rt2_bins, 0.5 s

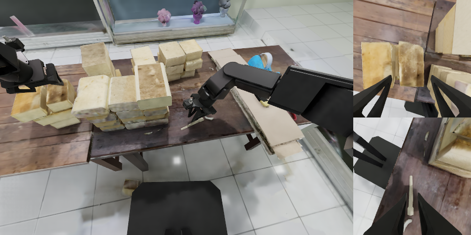R 499 -58 58, -22 44 -87, 88 47 1, 23. L 551 453 195, 36 12 -93, 34 -94 0, 84. Base. Camera 215 25 545, 51 -3 -86, -2 -100 2

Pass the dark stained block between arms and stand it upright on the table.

0 118 144 113 129 128 128 195 134 134 109 128 130 131 38 128 128 128
